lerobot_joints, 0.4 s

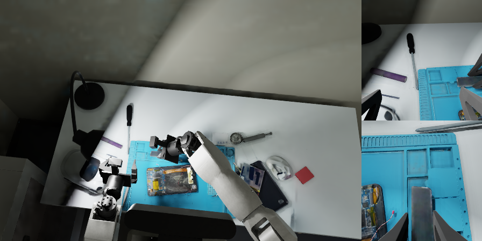R joints -25 -18 49 84 13 -32 59, 514 108 39, 0 61 -79, 100 -1 -1, 28. L joints -32 4 2 -125 4 27 1, 437 236 135, 91 -3 -40, -3 -100 -1, 89. Camera 70 -1 1326, 42 3 -91, 10 -99 2
{"right_j1.pos": -24.9, "right_j2.pos": -17.9, "right_j3.pos": 49.2, "right_j4.pos": 84.3, "right_j5.pos": 13.3, "right_j6.pos": -32.4, "right_j7.pos": 59.1, "right_grip.pos": 31, "left_j1.pos": -31.8, "left_j2.pos": 4.3, "left_j3.pos": 1.6, "left_j4.pos": -124.8, "left_j5.pos": 3.5, "left_j6.pos": 26.7, "left_j7.pos": 0.8, "left_grip.pos": 99}

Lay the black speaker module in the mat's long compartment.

{"right_j1.pos": -23.4, "right_j2.pos": -17.4, "right_j3.pos": 48.9, "right_j4.pos": 83.9, "right_j5.pos": 13.3, "right_j6.pos": -31.8, "right_j7.pos": 57.3, "right_grip.pos": 25, "left_j1.pos": -31.8, "left_j2.pos": 4.3, "left_j3.pos": 1.6, "left_j4.pos": -124.8, "left_j5.pos": 3.5, "left_j6.pos": 26.7, "left_j7.pos": 0.8, "left_grip.pos": 99}
